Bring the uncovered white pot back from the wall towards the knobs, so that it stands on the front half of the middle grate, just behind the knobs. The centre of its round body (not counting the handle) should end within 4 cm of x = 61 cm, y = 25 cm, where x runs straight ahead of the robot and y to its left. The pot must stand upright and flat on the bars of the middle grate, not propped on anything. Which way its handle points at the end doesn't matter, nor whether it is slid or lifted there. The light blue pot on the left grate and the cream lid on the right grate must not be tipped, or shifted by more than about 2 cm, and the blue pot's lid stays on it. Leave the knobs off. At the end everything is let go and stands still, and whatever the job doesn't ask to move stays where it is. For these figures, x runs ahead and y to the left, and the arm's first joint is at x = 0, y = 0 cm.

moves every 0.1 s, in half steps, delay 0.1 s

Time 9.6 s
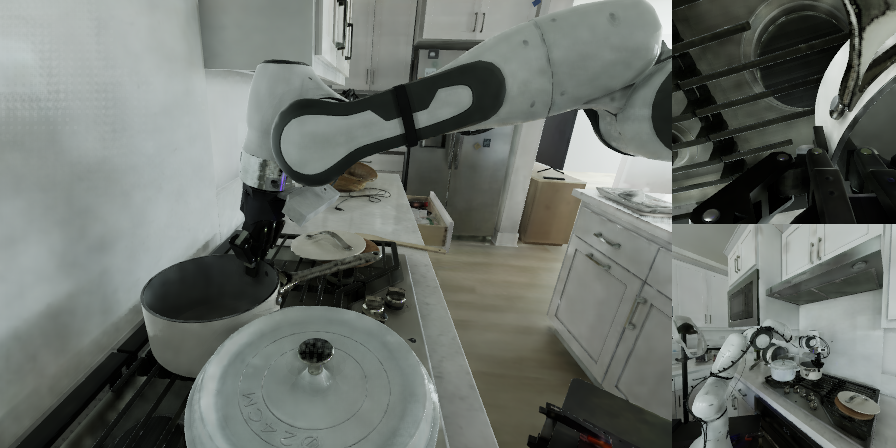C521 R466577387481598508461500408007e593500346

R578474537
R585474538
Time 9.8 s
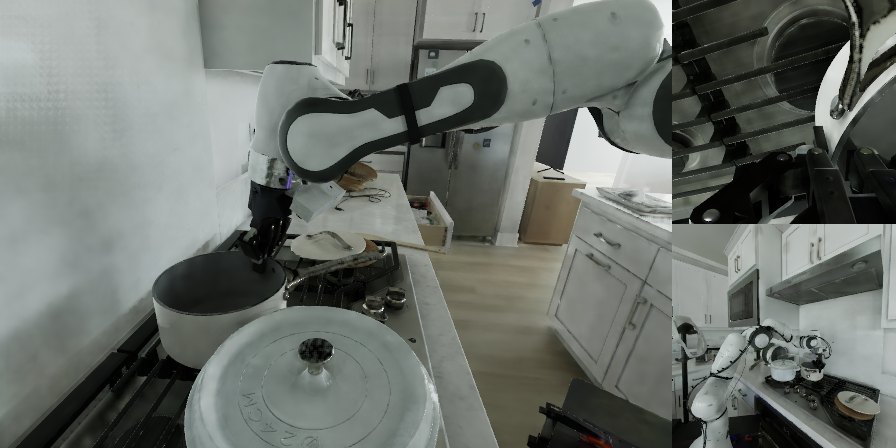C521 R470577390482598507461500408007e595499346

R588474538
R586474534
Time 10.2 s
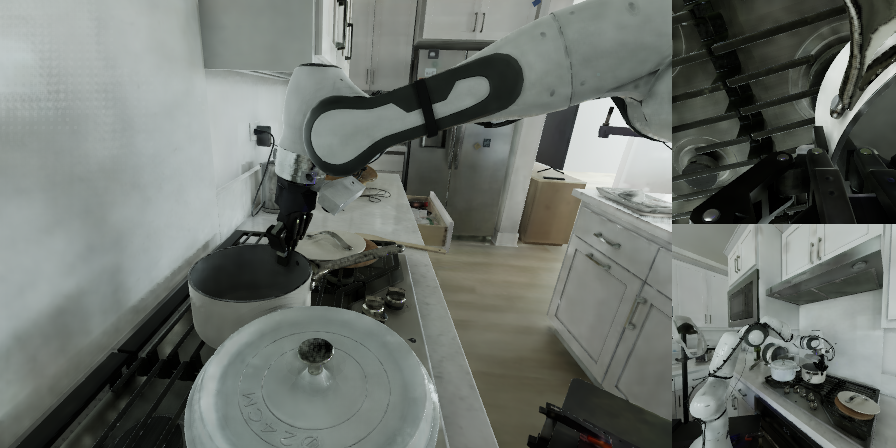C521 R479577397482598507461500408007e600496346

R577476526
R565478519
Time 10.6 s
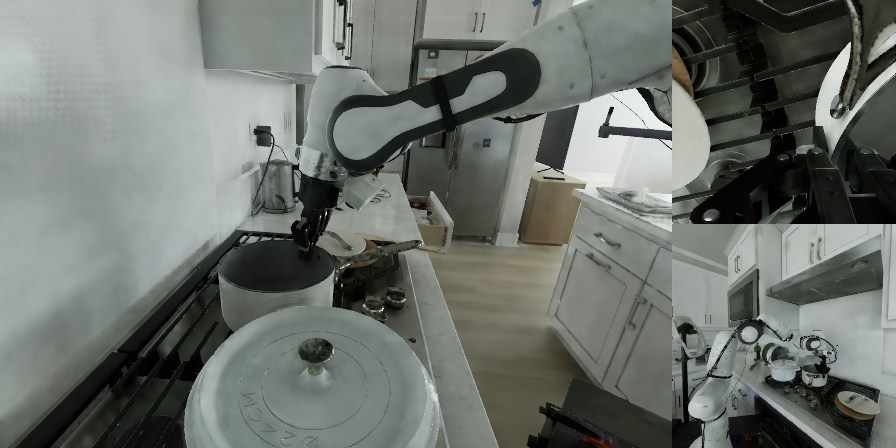C521 R488577403483598507461500408007e605493345

R533490501
R522492495
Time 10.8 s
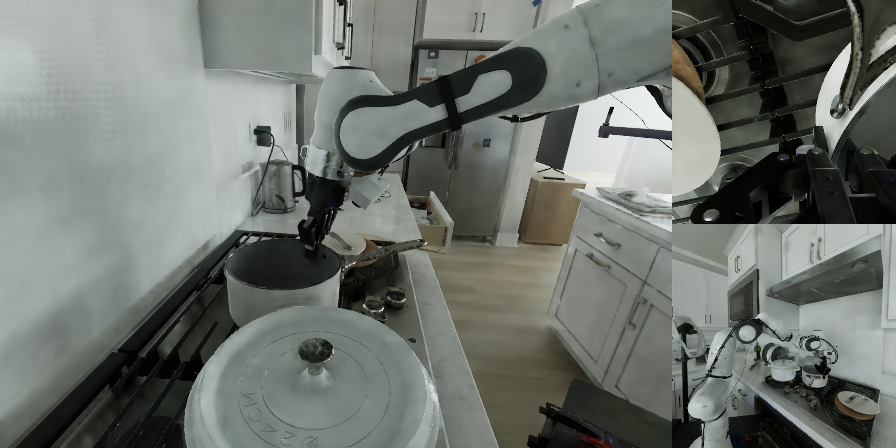C521 R491577404482598507461500408007e607492344

R515494491
R513494493
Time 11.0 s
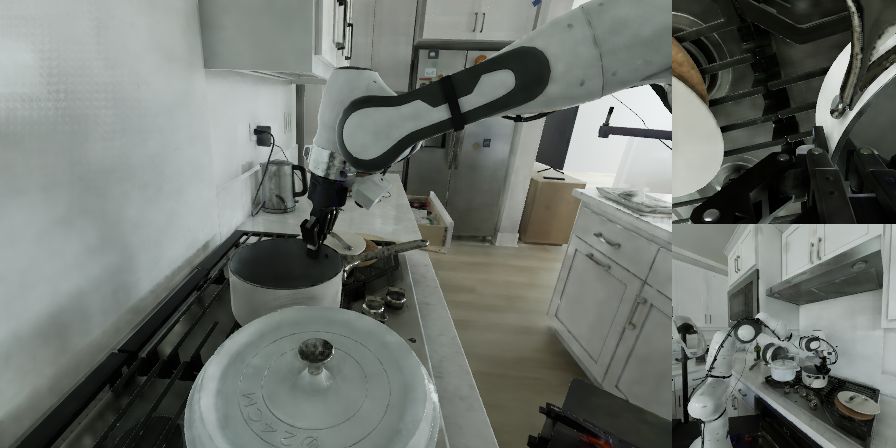C521 R491577404482598508461500408007e608491344

R512494492
R512496492
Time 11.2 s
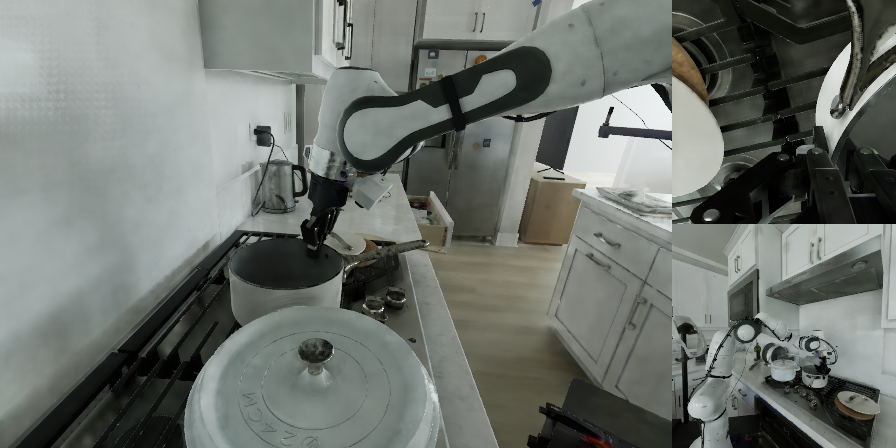C521 R491577404482598508461500408007e608491344

R512496492
R512496492
R512496492
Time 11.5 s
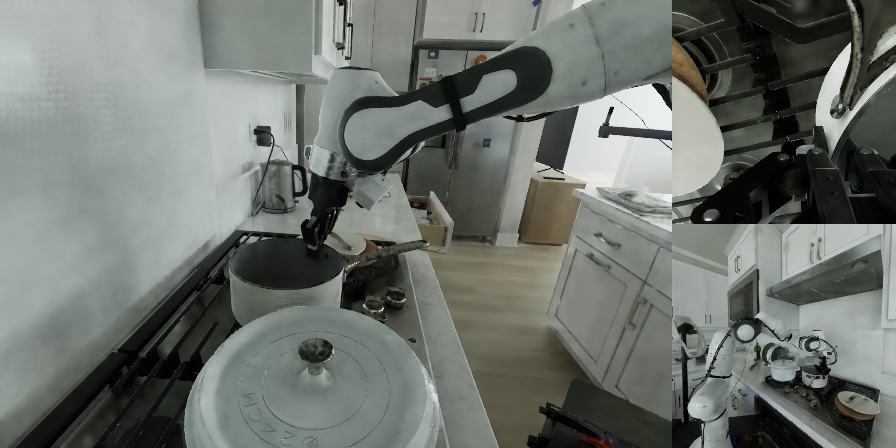C521 R491577404481598508461500408007e608491344

R511496493
R508496494
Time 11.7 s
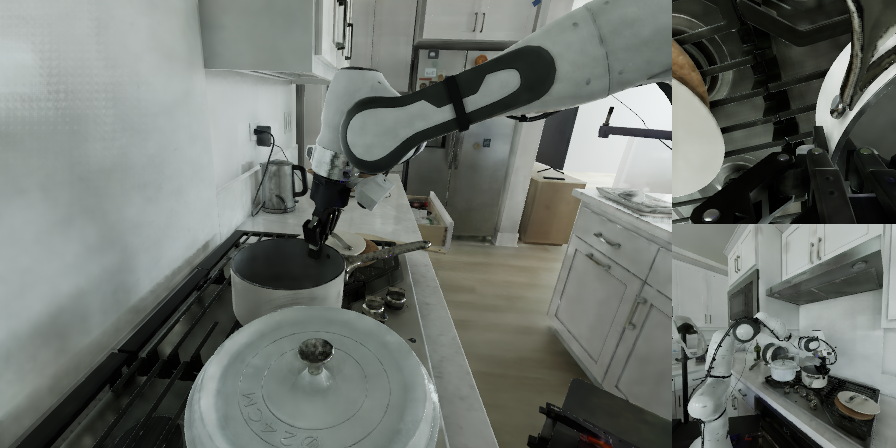C521 R492577404481598508461500408007e609491343

R501496496
R497496497
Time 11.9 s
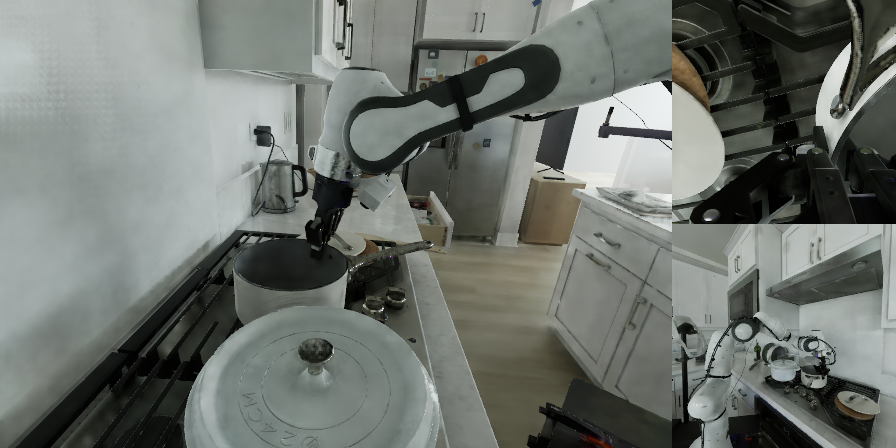C521 R493577404481598508461500408007e610490343

R496496499
R494496501
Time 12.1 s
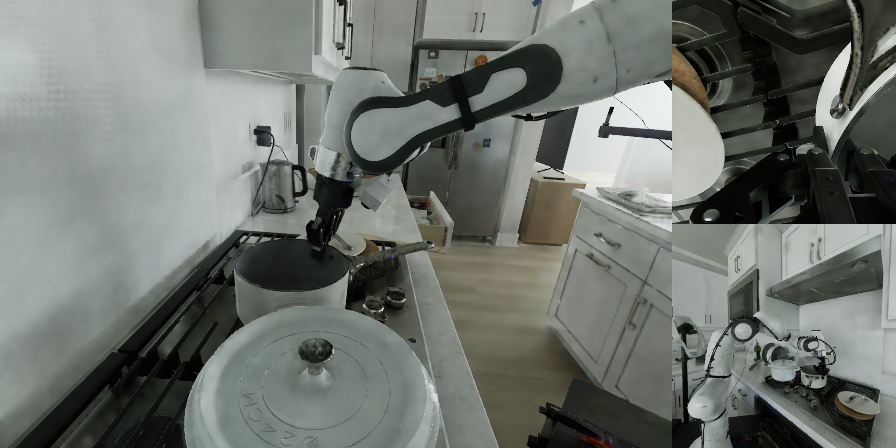C521 R494577403481598508461500408007e610490342

R494496501
R494496501
R494496501
R494496501
R494496501
R494496501
R494494501500502500540
R494494501500500500540
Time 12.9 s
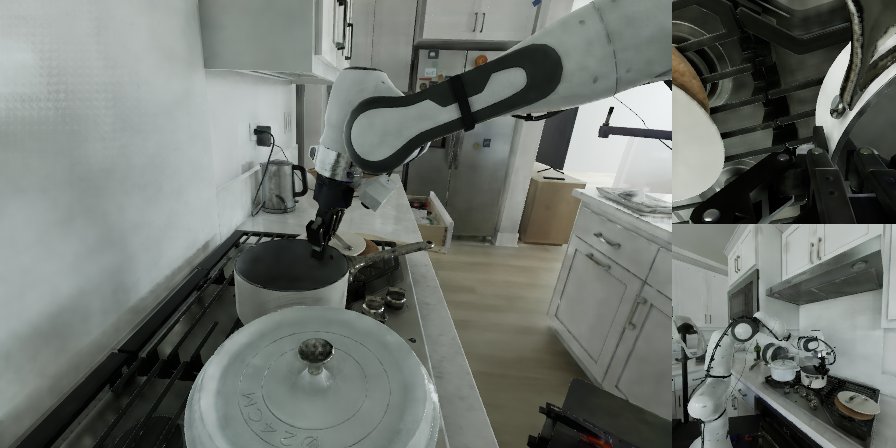C521 R494577403481598508461500408007e610490342

R496496502500500500540
R502506501501500498540
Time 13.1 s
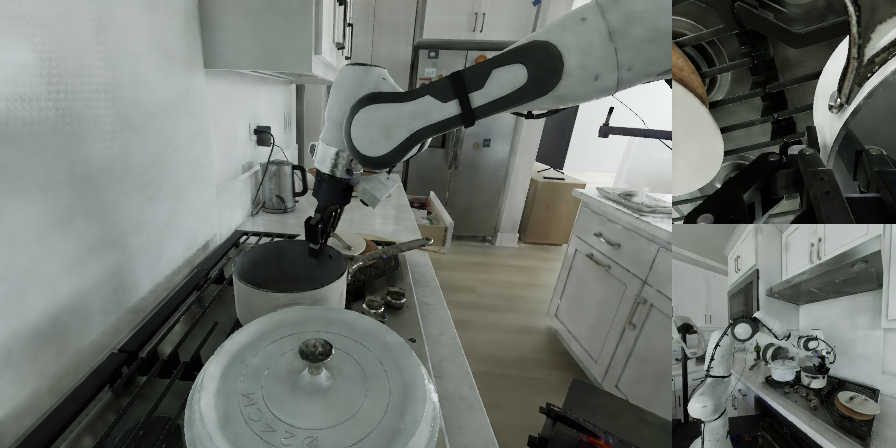C521 R492575403479598508461499408022e610490342

R506516499501500496540
R506518499501500496540
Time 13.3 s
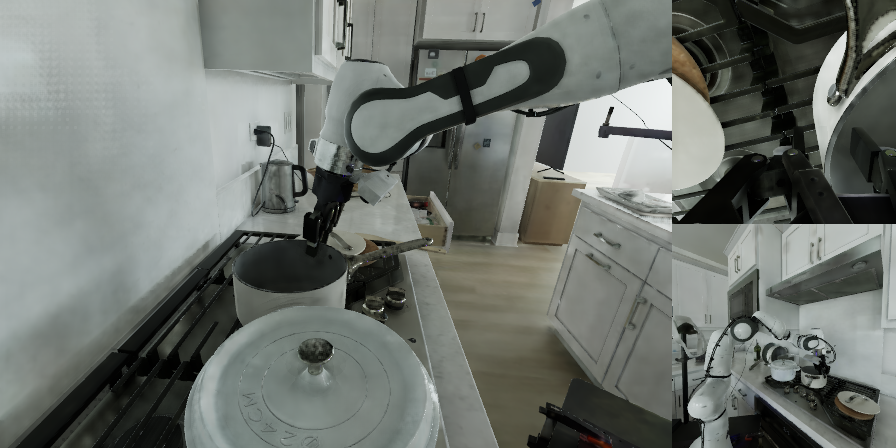C521 R492574404479597508461499408039e610490342

R508500499501500496540
R513482497501500496534
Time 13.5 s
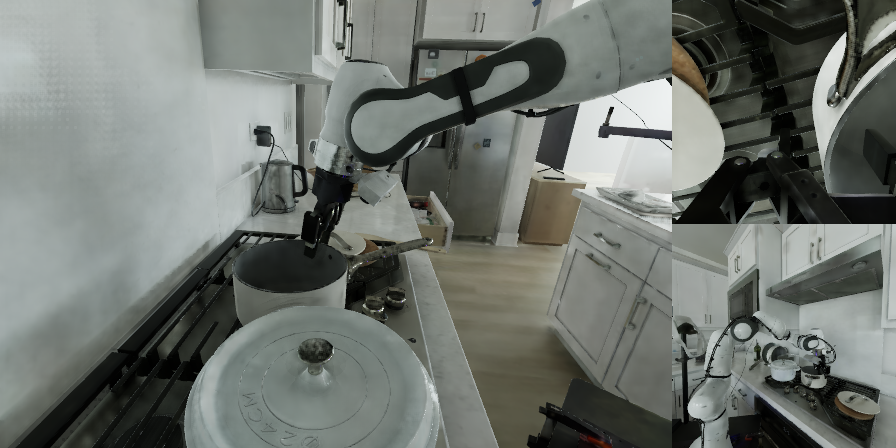C521 R492575403479598508461499408062e610490342

R515450497501500496525
R519420495503500497516
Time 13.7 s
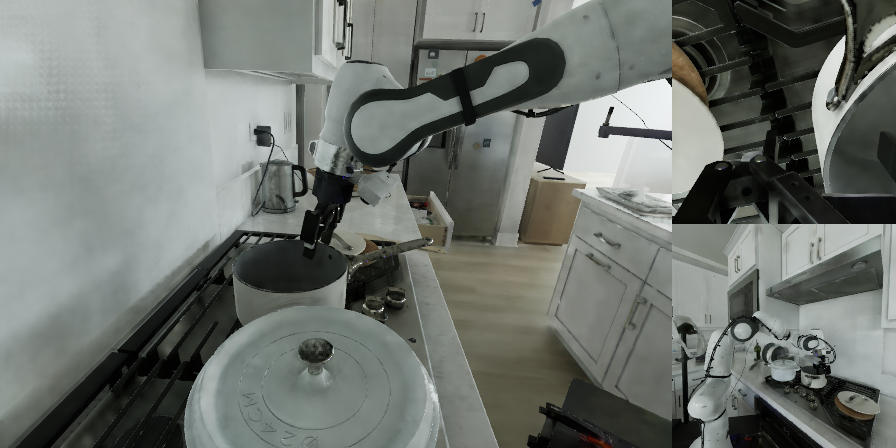C521 R493574403480598507461499408080e611490342

R522398495501500498507
R525390492
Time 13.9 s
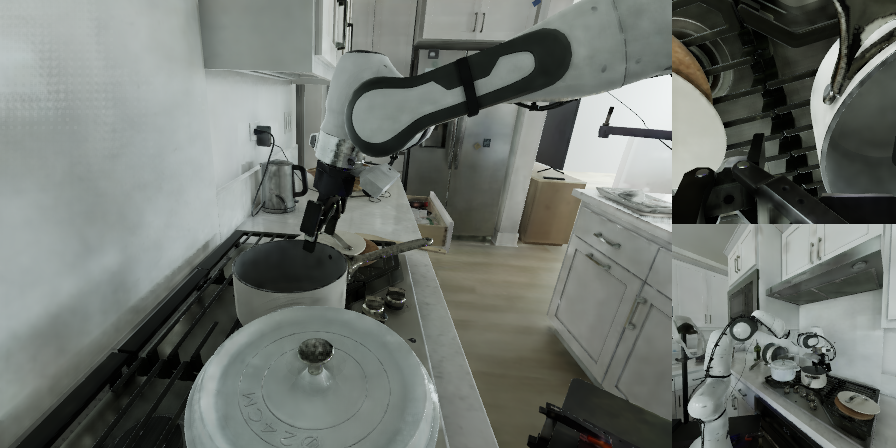C521 R494568403480598508461499408087e612489341

R525402492
R521418494
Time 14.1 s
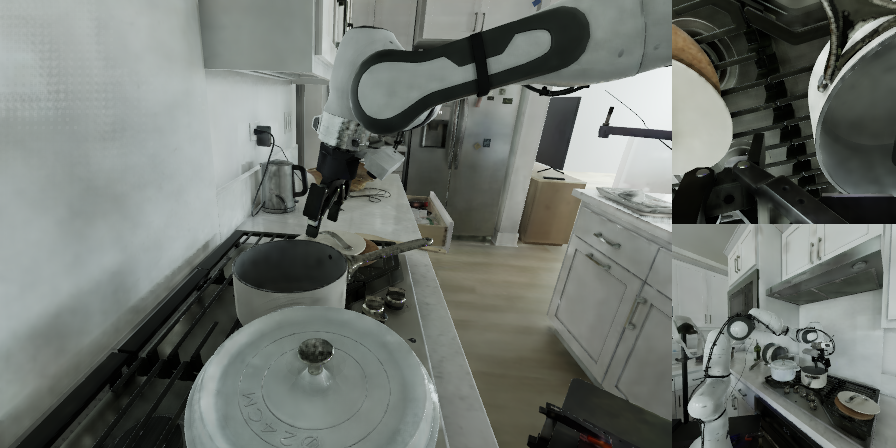C521 R495562402481598508461500408087e613488339

R514448496
R507474501
